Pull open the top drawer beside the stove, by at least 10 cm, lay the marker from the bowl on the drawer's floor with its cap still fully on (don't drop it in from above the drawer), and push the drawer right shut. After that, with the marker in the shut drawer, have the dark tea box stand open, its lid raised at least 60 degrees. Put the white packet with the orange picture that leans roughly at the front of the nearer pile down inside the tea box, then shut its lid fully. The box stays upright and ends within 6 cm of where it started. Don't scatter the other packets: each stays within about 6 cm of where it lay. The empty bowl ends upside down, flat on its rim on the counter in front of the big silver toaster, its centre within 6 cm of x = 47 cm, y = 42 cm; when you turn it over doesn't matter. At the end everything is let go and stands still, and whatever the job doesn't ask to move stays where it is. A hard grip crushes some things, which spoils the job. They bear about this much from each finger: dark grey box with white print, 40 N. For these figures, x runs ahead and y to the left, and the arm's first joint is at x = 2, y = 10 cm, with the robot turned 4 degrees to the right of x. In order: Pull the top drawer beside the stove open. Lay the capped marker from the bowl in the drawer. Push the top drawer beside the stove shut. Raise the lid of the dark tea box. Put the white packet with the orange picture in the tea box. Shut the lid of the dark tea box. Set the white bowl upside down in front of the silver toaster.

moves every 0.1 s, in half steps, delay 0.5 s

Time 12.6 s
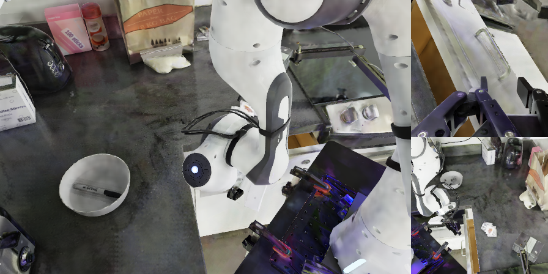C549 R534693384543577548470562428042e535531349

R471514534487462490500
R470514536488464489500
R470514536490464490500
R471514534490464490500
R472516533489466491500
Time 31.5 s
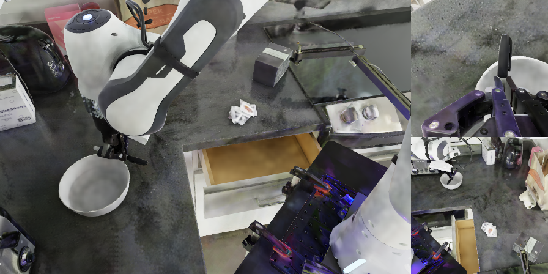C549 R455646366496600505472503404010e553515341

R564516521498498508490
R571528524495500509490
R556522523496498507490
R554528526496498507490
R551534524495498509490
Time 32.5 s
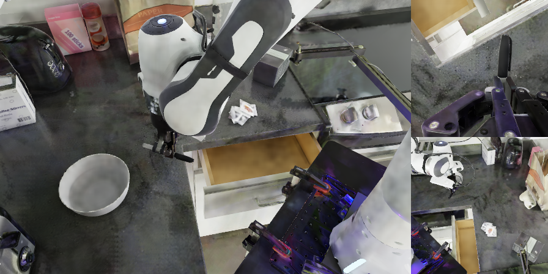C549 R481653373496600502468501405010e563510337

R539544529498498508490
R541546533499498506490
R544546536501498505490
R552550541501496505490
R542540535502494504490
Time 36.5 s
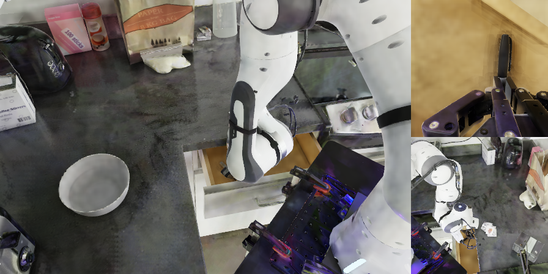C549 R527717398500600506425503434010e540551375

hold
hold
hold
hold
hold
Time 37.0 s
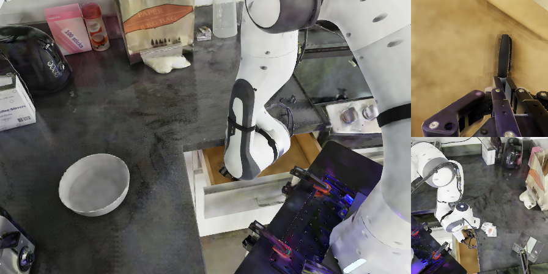C549 R526718399499600503425502434010e541551376

hold
hold
R501500498500502500518
R501500498500502500518
R501500498500502500517
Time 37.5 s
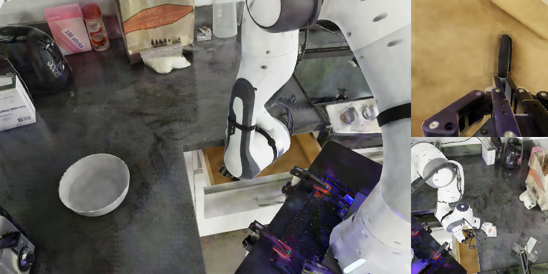C549 R526718399499600503425501433010e542551377

R500498500502502501508
R499496502
R498496503
R496496502
R498496503
R499496502
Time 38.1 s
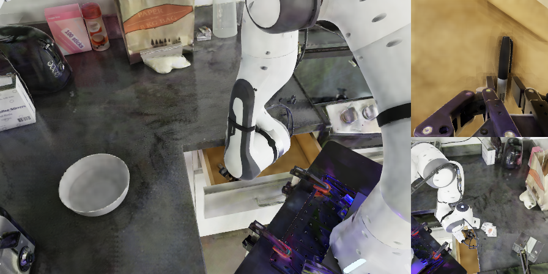C549 R526719399499600503426501433028e541552377

R499496502
hold
R499470497508512502500
R499442495516522504500
R490408473515514502500
R483380453511504497500
R473360439504488493472
R466350430499476493472
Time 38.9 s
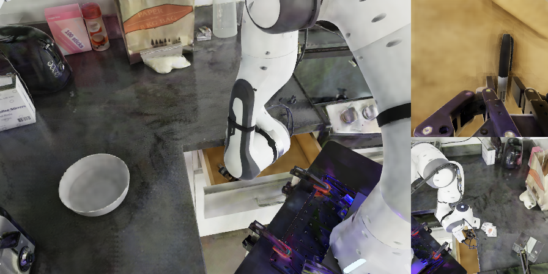C549 R526718400499600504425502434028e541551376

R466354423493466492475
R465360420491458492485
R496382415487474486495
R526400409486490480500
R558430414486512476500
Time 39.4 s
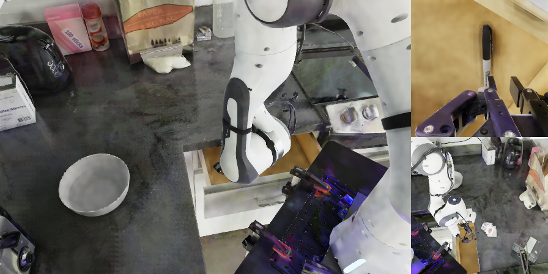C549 R520705396497599512423505437020e538541365

R572450414488528477500
R578470420489538475500
R579482425492542474500
R559508437501536470500
R539526448508526470500
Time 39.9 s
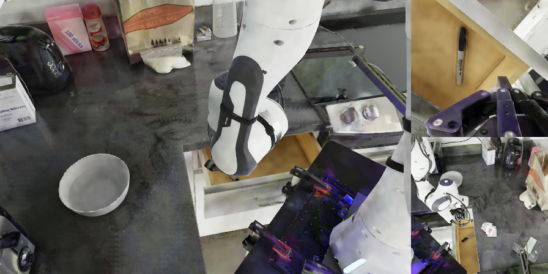C549 R514685383502600508433507426000e545522345

R522534462511516472500
R514542480512506475500
R508540498513502477500
R502536508512500479500
R499530513511498481500
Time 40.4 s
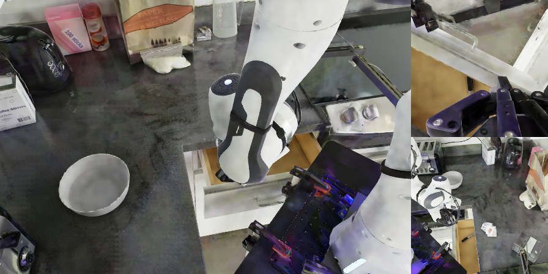C549 R525682371516599502420514441000e548516334

R499526513508498482500
R500522512507498483500
R500520512507498483500
R500518509509498484500
R500516509508498486500
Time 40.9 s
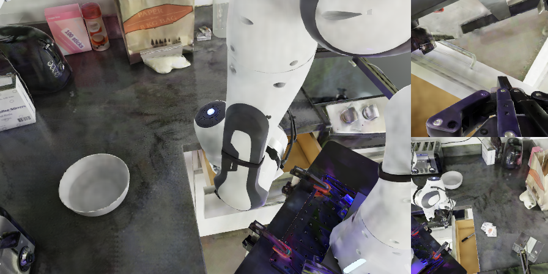C549 R527688364527596506419526448000e538521326

R502510508506498490500
R503504511503498490500
R503500511502498492500
R503496511502500492500
R504496509501500494500
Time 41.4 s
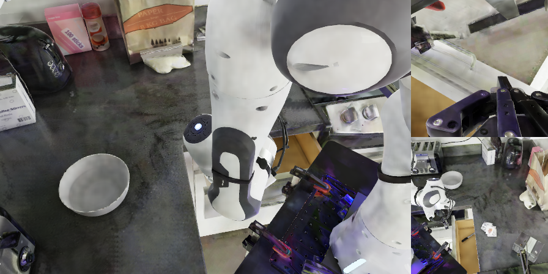C549 R526692364533594511421534449000e531527321

R502496508501500494500
R502498504
hold
hold
hold
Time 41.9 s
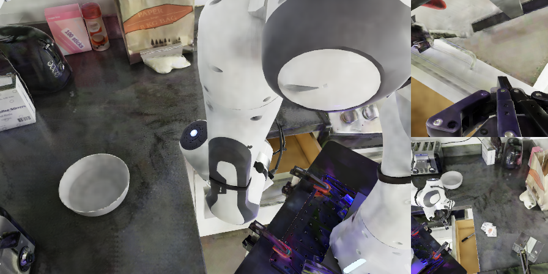C549 R526694364535593513422537449000e529529319

hold
hold
hold
hold
R490506529512502502500
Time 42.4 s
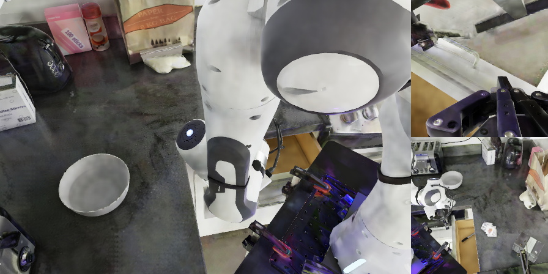C549 R527693365537592513423539449000e528529319

R483514557525506505500
R480518563527506506500
R475526576533504507500
R473530588536504509500
R472528590534504510500
R469528602537504512500
R469528611539506513500
R474524594533504512500
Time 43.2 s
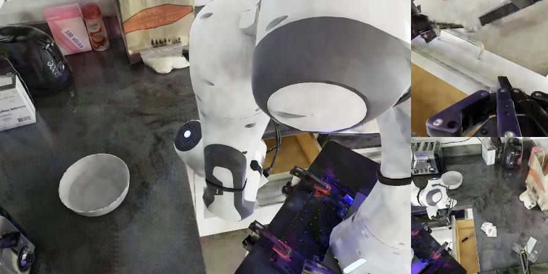C549 R526693370538591518421542455000e527531316

R475524596533504512500
R476526599533504512500
R476526606536506514500
R477526613538506515500
R480526613535504515500
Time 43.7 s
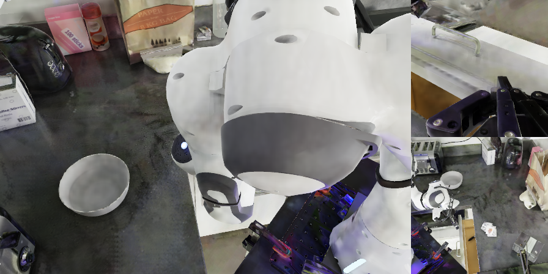C549 R522697382536587534418547469000e519543309

R482524605533504514500
R484522592528502511500
R488516569520500509500
R489514556518500508500
R491512548516500509500
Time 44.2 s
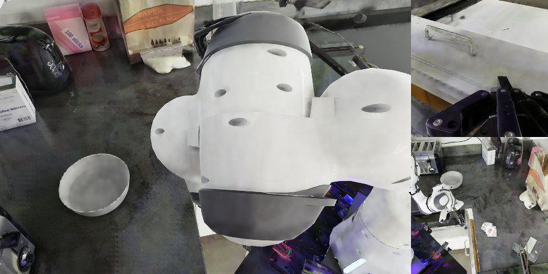C549 R520700395535582546414547481000e513555304

R491510543514500508500
R493508540512498507500
R493508540512498507500
R494508538511498509500
R493506540511498509500
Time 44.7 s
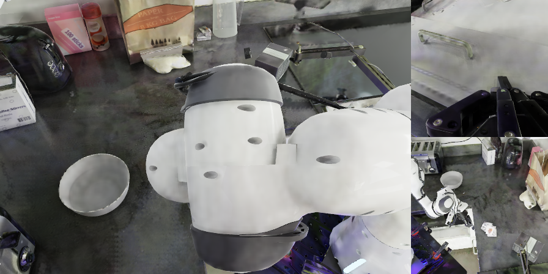C549 R518703409533575557411545492000e509569302

R495506545509498508500
R495506545509498508500
R495504545508498507500
R495504545509496505500
R495504545507496504500
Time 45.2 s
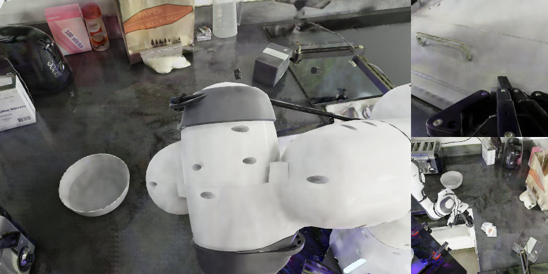C549 R517704412533573560410544495000e509574301

R495504545507496504500
R495504545506496506500
R495502545506496506500
R495502545506496506500
R500500516504498505500
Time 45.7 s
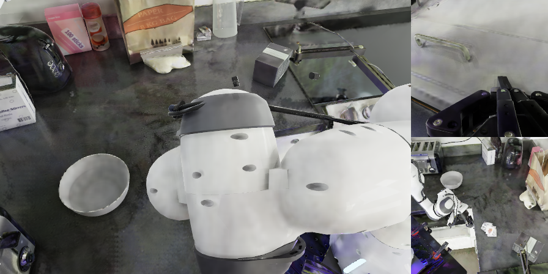C549 R517705412533572561410543497000e509575300

R506496485501498503500
R511494456498500503500
R512494454
R527466428484504512500
R539440407472508521500
R540410398458508529540
R535388391446504534540
R521370402441498535540
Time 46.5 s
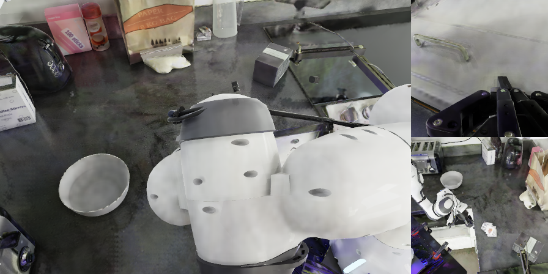C549 R516704410532572562410543496000e510574299

R506354416438492536540
R503350463452502540540
R504356498465516542540
R516388521477526536540
R532426532486530524538
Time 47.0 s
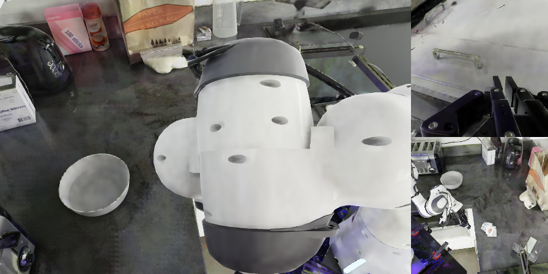C549 R521694400527581552406535495017e515555301

R533456530493526517528
R534470542500526512519
R536472555506530510510
R533474556506530510500
R531472566508534509500
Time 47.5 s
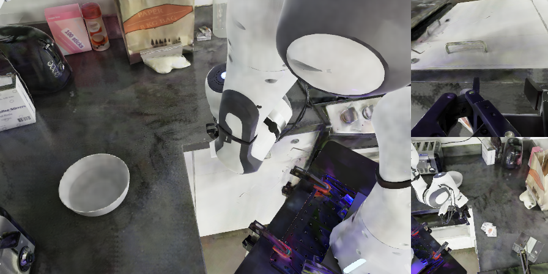C549 R524670403514592535401515500064e536523318

R533470576508536509500
R529472574509534508500
R532472581511534509500
R533470583512536507500
R532474578510534506500
